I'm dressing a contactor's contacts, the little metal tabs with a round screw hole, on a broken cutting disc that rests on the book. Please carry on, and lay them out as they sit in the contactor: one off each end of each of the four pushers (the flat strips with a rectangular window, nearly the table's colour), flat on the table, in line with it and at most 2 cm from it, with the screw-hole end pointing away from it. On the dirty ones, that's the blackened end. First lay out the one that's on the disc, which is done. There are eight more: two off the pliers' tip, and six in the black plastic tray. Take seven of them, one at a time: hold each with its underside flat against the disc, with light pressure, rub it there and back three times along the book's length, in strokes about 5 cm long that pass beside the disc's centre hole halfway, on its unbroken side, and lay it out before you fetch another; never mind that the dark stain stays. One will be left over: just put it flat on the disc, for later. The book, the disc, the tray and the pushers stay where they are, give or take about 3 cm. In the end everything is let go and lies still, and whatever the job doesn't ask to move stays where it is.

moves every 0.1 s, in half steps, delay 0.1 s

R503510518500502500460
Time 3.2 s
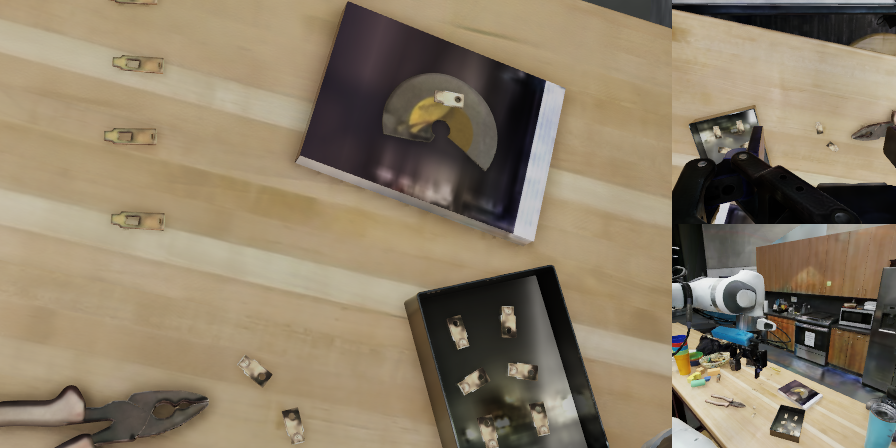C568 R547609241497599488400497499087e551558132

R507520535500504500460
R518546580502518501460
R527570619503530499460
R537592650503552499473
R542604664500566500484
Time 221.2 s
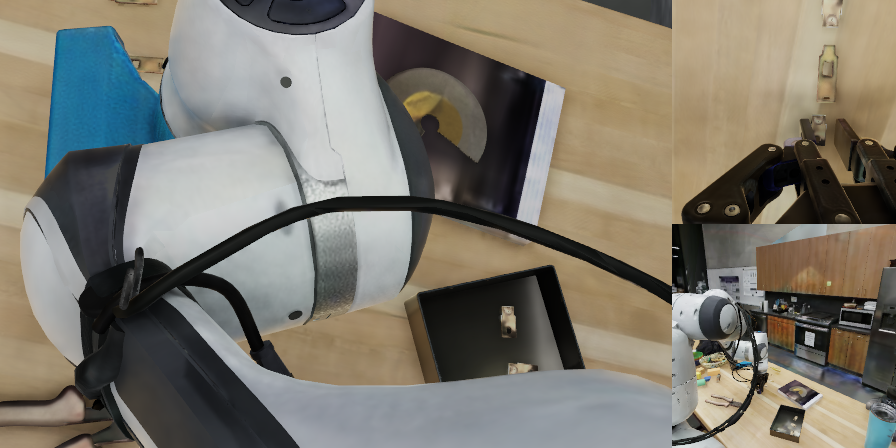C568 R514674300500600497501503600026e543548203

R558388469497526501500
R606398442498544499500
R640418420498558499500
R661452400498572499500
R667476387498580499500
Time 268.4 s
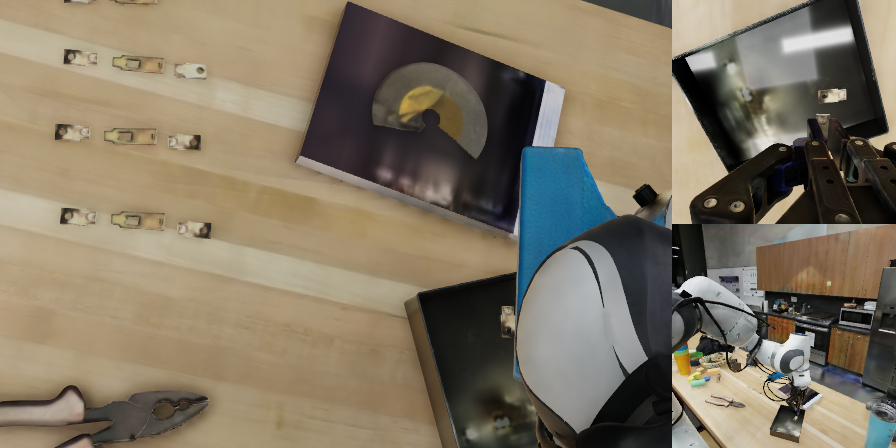C568 R579660282502600497514503599011e551544181

R437514700501518505490
R440536706499518506490
R443546710498518508490
R452556679498516508490
R462562647498512508490
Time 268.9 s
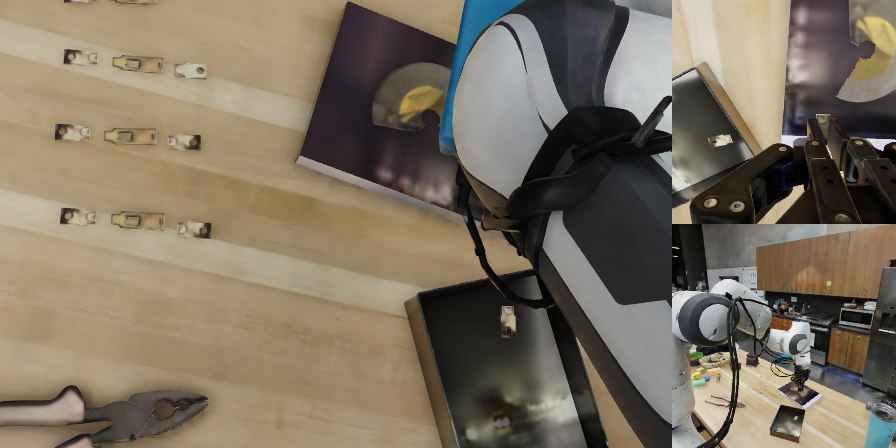C568 R570656313504600501524498597011e552547201

R472564598498508508490
R479562559498504508490
R483552532498504508490
R486544520499502506490
R485536517500502507490
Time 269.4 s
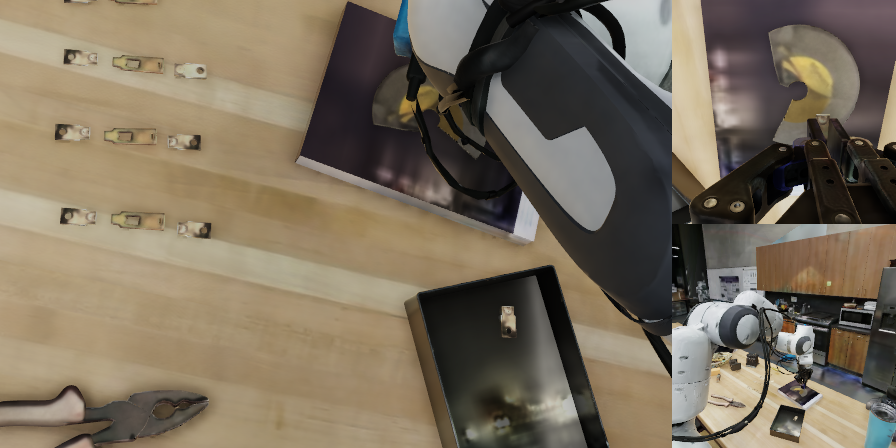C568 R568664327503600499527500596011e553554217

R486536515500502507490
R485536517503502507490
R485538517503502507490
R485538517503502507490
R485538514503502507490
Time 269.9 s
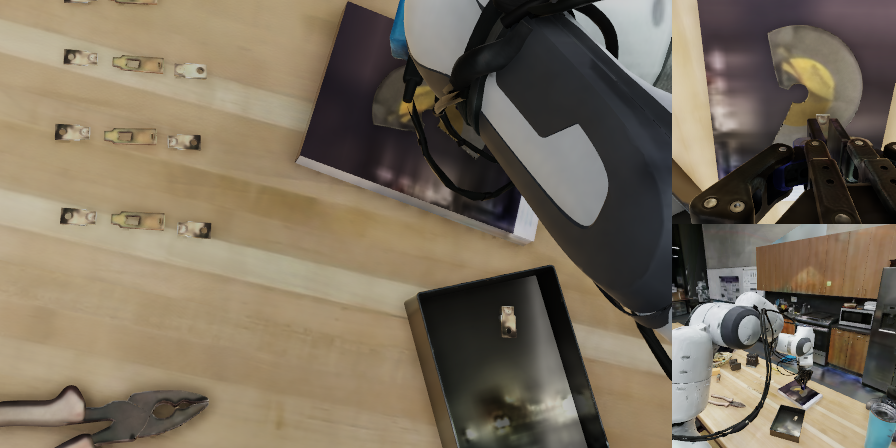C568 R568666327503600499527500596011e554555218

R487536513503502507490
R488536512503502507490
R494534510503502507490
R499534509503502507490
R506534506503502507490
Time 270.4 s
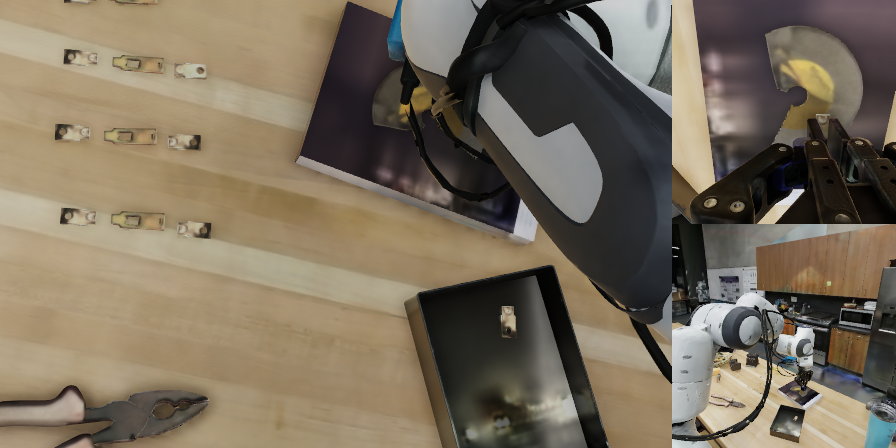C568 R568667328503600499527500596011e554555218

R514532504503502507490
R515532502502502508490
R513530501502500508490
R505530503502500508490
R500530504502498508490
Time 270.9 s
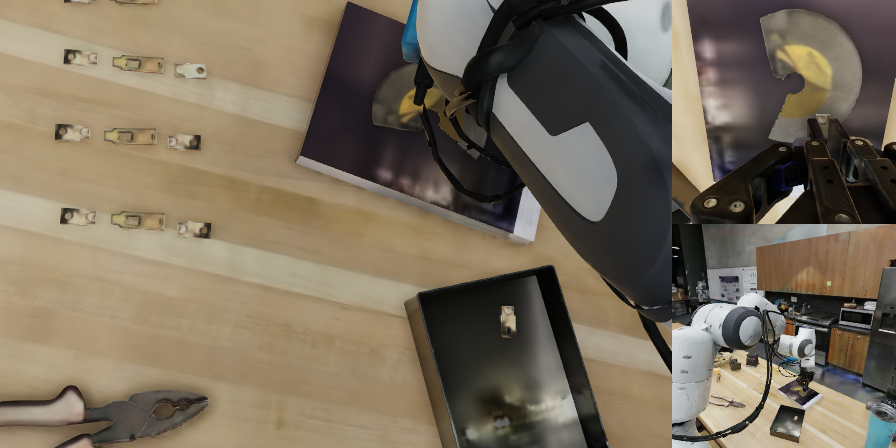C568 R571667327503600499529500596011e554555219

R495530504502498508490
R495530504502498508490
R495530504502498508490
R495530504502498508490
R497528505501498505490
R498520503
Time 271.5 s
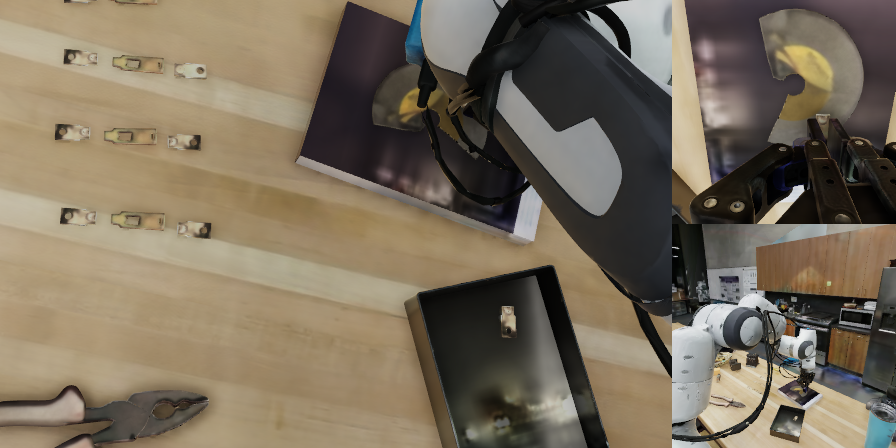C568 R570669327501600499529500596011e555555219

R499510502
R497510501
R497510501
R498510499
R498508499
R498508499
R495508501
R490508501
R484510504
R480510507
R475510506
R473510507
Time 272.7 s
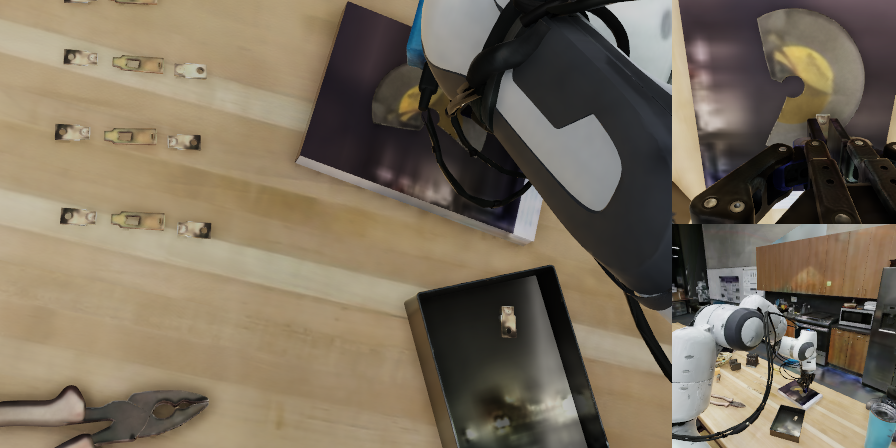C568 R570670328500600500528500596011e555556220

R474510505
R476510505
R479510504
R482510503
R500500500500500500490
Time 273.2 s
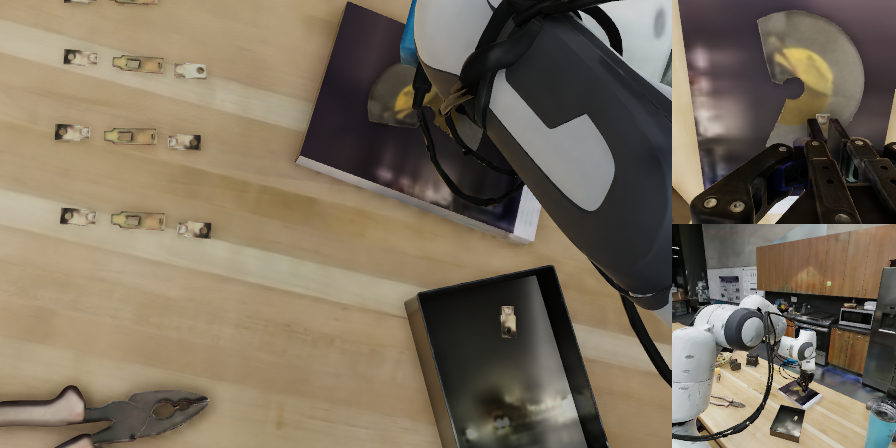C568 R569670329500600501528499596011e555556220

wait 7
R484506504498450499490
R469512509497400501490
R459512510498362499490
R454512510498346499490
R463512508498344496490
R476512505498384496490
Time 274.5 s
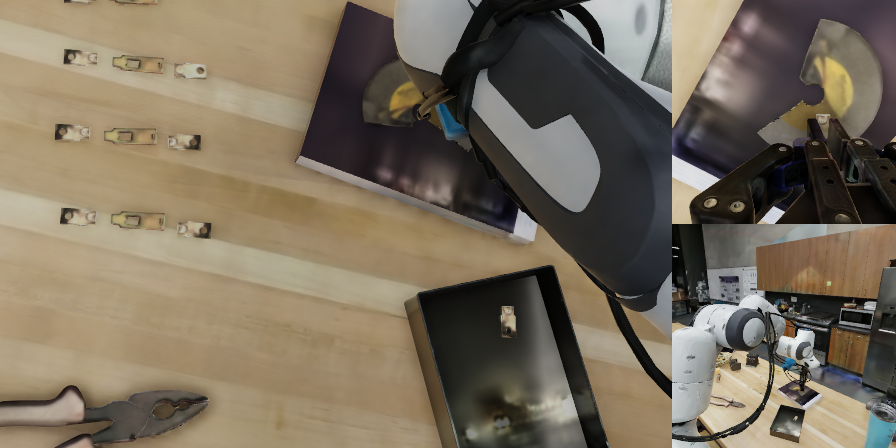C568 R564669330498600501461499592011e555556220

R484514504499382495490
R486514503499374495490
R489512503499398495490
R489512503499388495490
R489514503500378493490
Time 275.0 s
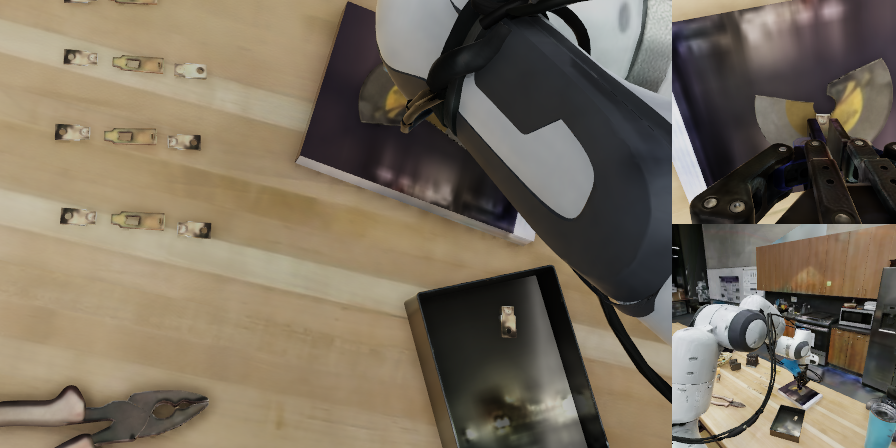C568 R560669330497600501406497534011e556556220

R492514502500398493490
R492514502500388493490
R490514501500376493490
R495514501499398495490
R493514500499388495490
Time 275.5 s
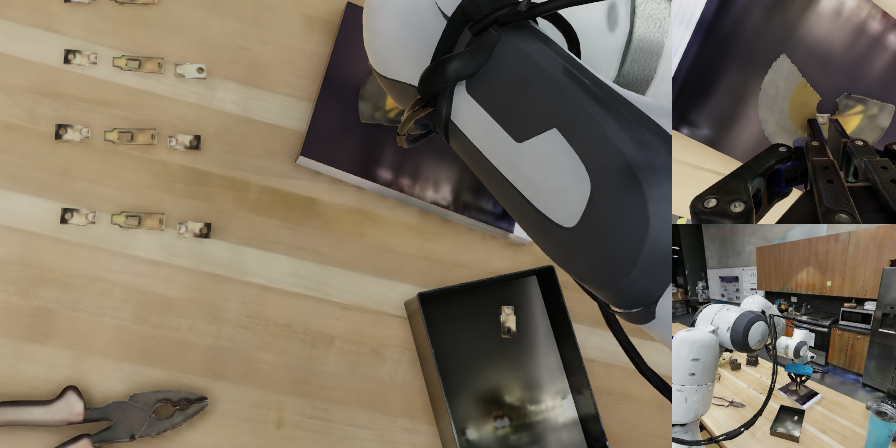C568 R557669330498600501405498467011e557556220

R493514500500378493490
R496514500500400493490
R493514500499388495490
R491512499499376495490
R494512499499398495490
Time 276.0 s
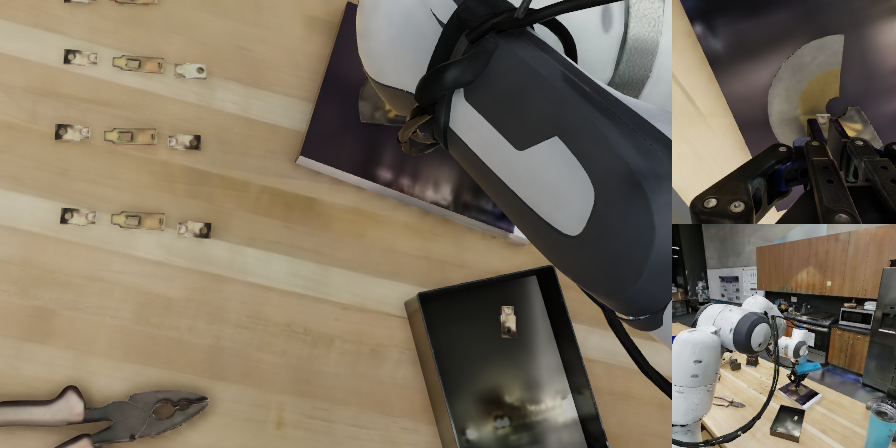C568 R556669330498600501449500414011e559556220

R492512498497386493490
R495512497497420493490
R497512498497448493490
R499512497496478495490
R500512496496490495490
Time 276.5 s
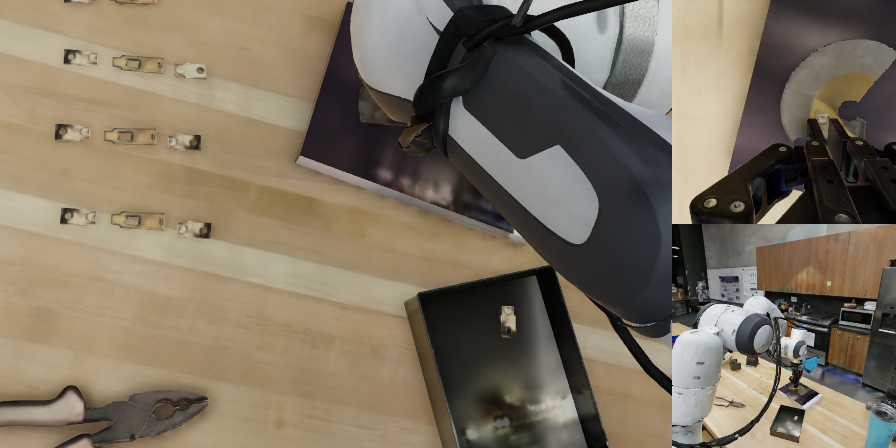C568 R554670331498600502501502400011e560556220

R502512497496494495490e497506510
R502512497496496495490
R502512497496496495490
R502512497496498495490
R502512497496498495490
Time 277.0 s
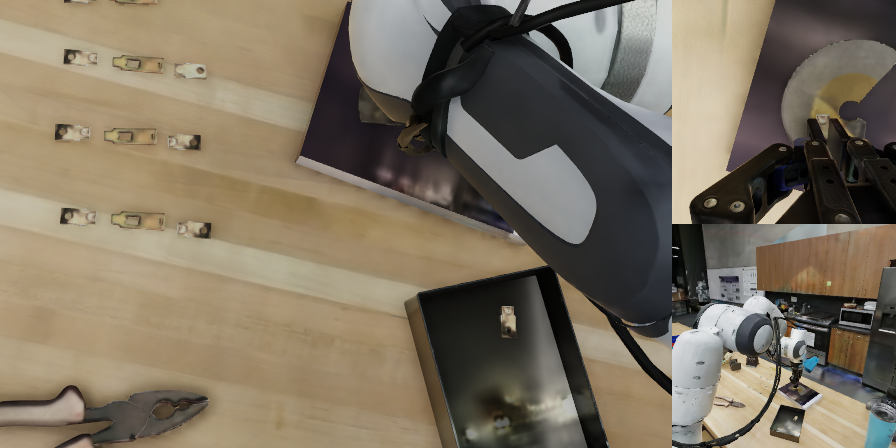C568 R554670331498600502503502400011e560556220

R510512494496498495490
R517512494496498495490
R529512490496498495490
R540512487496498495490
R541512485495550497490
R536512486495594497490
R527512486495592497490
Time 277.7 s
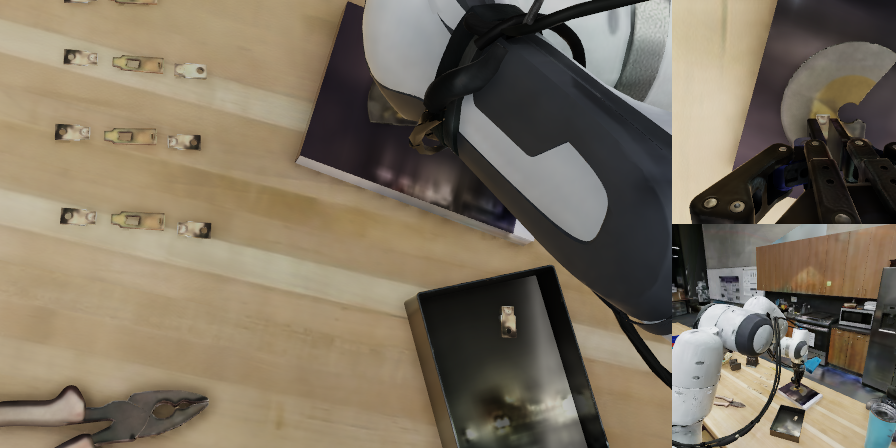C568 R557670331498600502494502400011e560556220

R518512485495612497490
R514512485494626499490
R511512486494606499490
R510512483494618499490
R510512483494626499490
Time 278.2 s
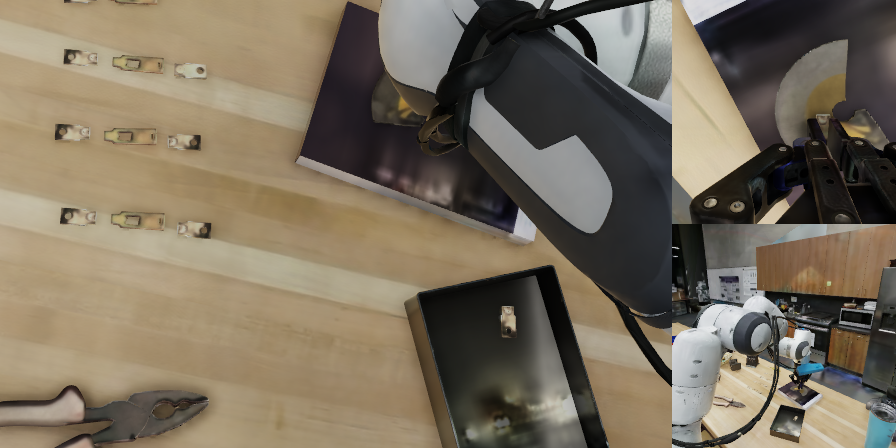C568 R561670331499600502432501427011e559556220

R507512484494606499490
R508512482494618499490
R507512481493628500490
R506512482494608499490
R506512482494618499490
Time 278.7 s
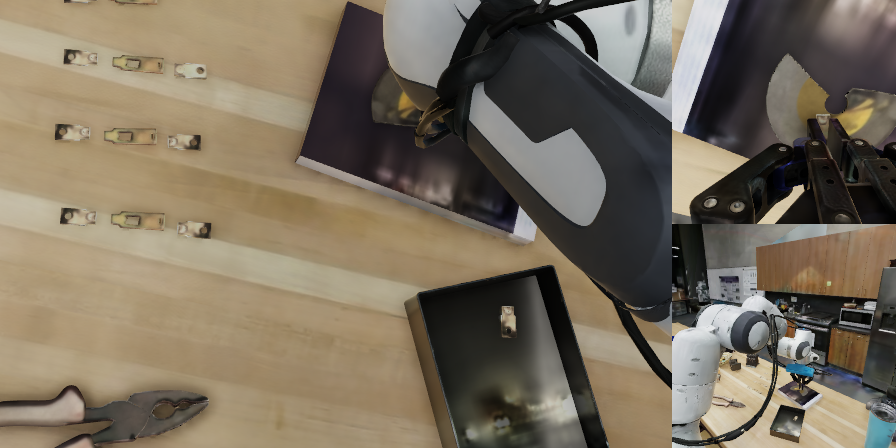C568 R562670331500600502400500492011e557556220

R504512481493628500490
R504512481495606501490
R505512480493618500490
R507512481493628500490
R505512480493606500490
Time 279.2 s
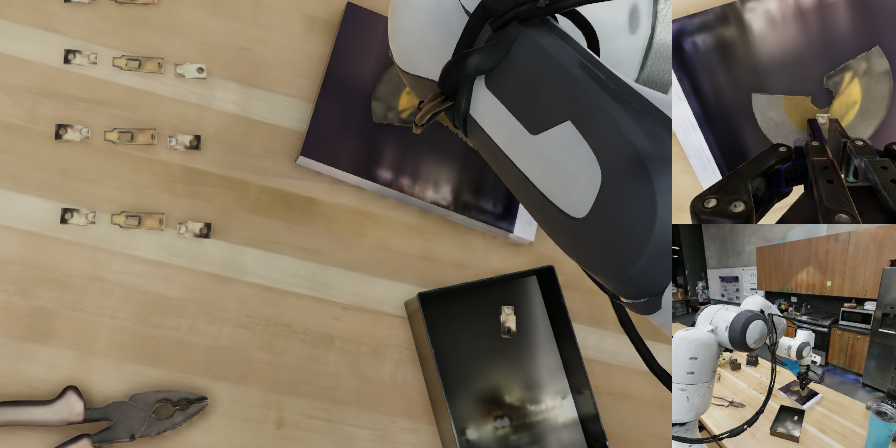C568 R564670331499600502420498560011e556556220

R508512479493618500490
R511512478493630500490
R511512478493608500490
R513512478493618500490
R516512477493634500490
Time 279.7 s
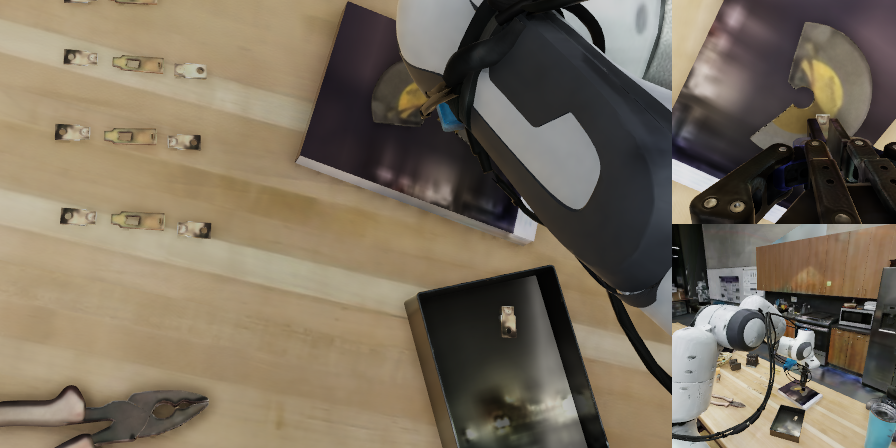C568 R566670331499600503481497598011e555556220

R520512475493650500490
R514512476491616499490
R514512476490622501490
R507512476492586502490
R504512477491556499490
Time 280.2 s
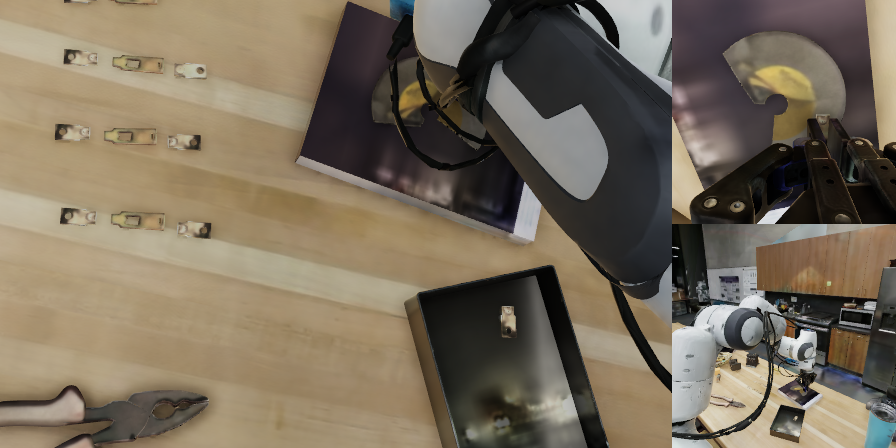C568 R570670331500600503555497583011e554556220

R499512478491526499490
R496512479491514499490
R494512478491510499490
R493512480491508499490
R493512480491506499490
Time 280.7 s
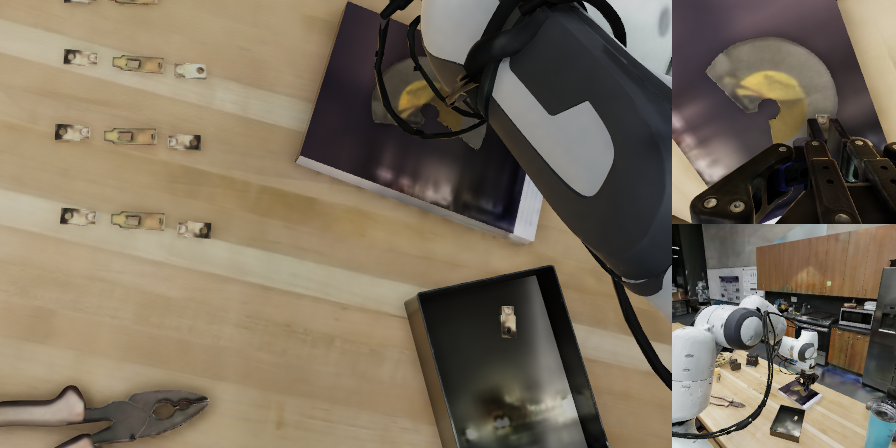C568 R570670331499600503568498574011e554556220

R493512480491506499490
R482512487492454498490
R472512497492404498490
R462512498493366496490
R464512497493392496490
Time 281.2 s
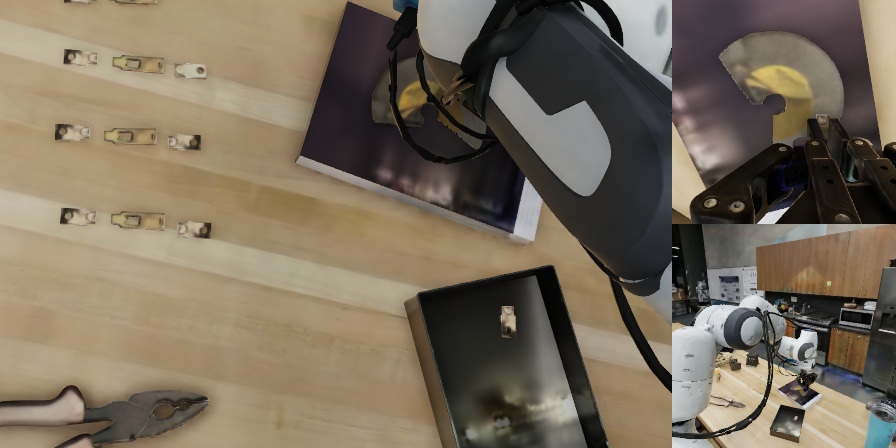C568 R569670331499600503547498588011e554556220

R463512496491382495490
R465512496492368493490
R465512496492352493490
R473512495494386494490
R477512496494380494490
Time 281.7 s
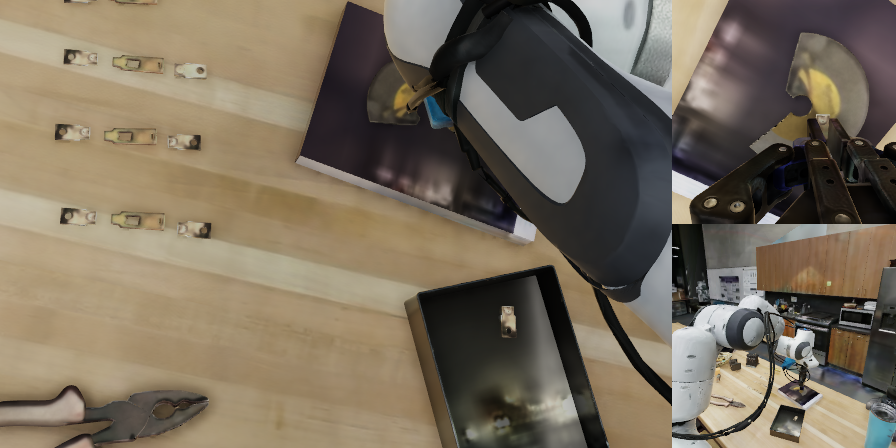C568 R562669332498600503459497591011e554556220

R482512494495374492490
R487512495495394492490
R487512495495384492490
R490512494495374492490
R492514493495396492490
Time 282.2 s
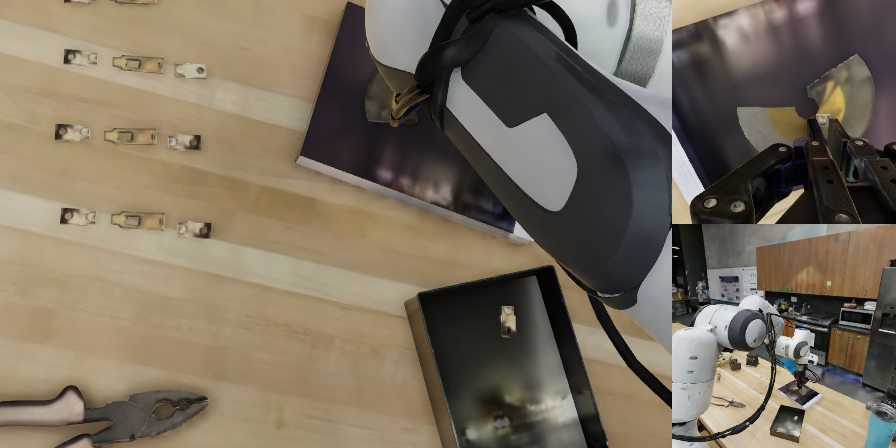C568 R559669332498600502412497547011e555556220

R492514493495384492490
R492514493495376492490
R495514492495396492490
R495514492495384492490
R495514492495374492490
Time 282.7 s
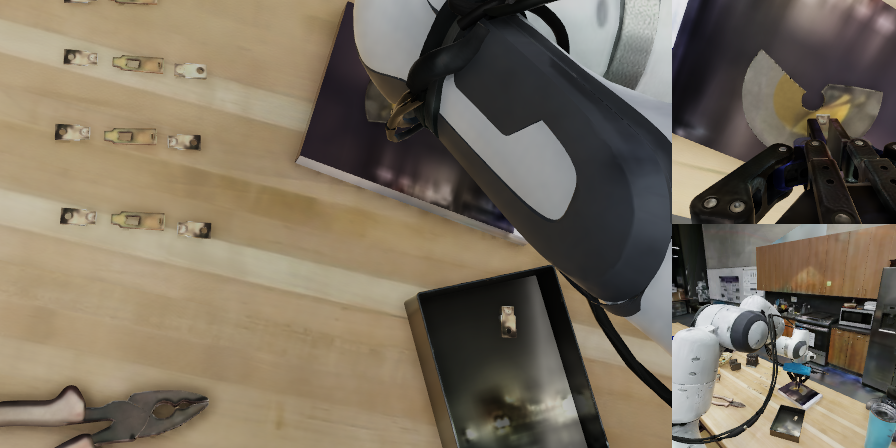C568 R556669332498600502403498476011e556556220

R497514493495394492490
R500512493495434492490
R504512493494468494490
R504512493494486494490
R505512491494492494490
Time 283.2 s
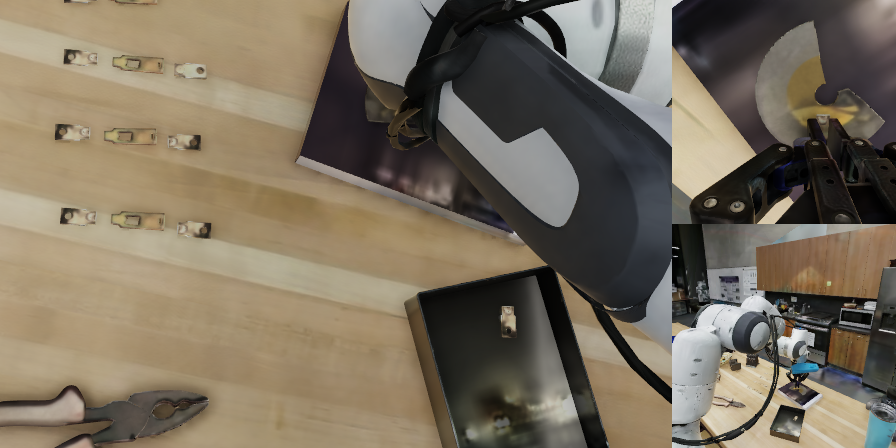C568 R555670332498600502426500433011e557556220

R505512491494496494490
R505512491494496494490
R507512492494496494490
R507512492494496494490
R507512492494544494490
R507512492493590496490
R512512491493630496490
